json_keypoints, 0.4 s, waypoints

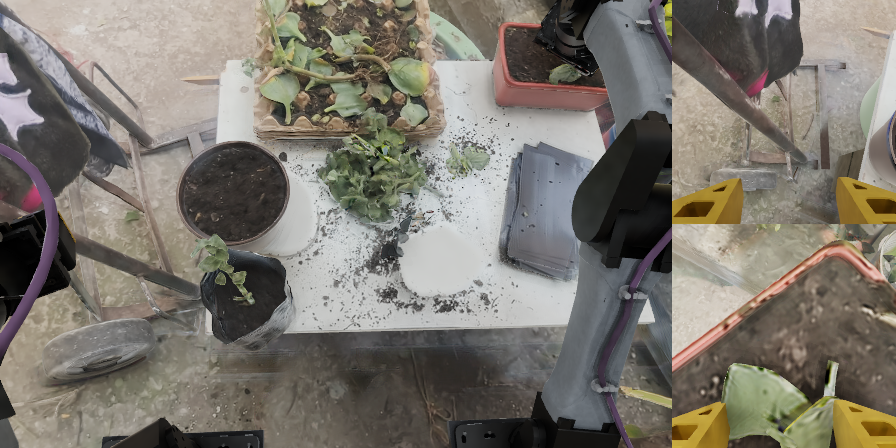R 576 -366 106, 40 -43 -81, -69 -72 4, 47. L 230 334 261, 66 24 -72, 34 -94 0, 43. Camera 62 43 719, 35 -4 -94, -4 -100 2
{"right": {"points": [527.6, -314.6, 202.9, 599.2, -341.2, 104.4, 552.8, -390.1, 106.9]}, "left": {"points": [151.6, 305.5, 347.3, 241.2, 304.3, 261.4, 219.6, 363.7, 261.3]}}

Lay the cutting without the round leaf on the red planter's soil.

{"right": {"points": [532.2, -319.2, 198.5, 608.1, -347.4, 103.9, 562.8, -395.8, 105.2]}, "left": {"points": [151.7, 305.5, 347.4, 241.5, 303.7, 261.5, 219.5, 364.2, 261.4]}}
